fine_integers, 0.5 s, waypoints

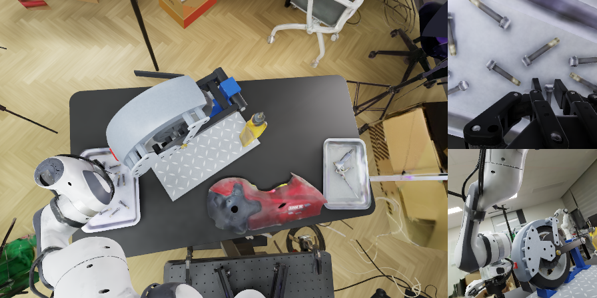R 535 469 17, -2 -2 -100, 95 32 -3, 23. Camera 461 135 904, 15 -15 -98, -13 -98 13
53509,46865,1703,-18314,-25424,402,2331

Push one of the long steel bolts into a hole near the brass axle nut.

53877,47265,1418,-18521,-25357,64,2361
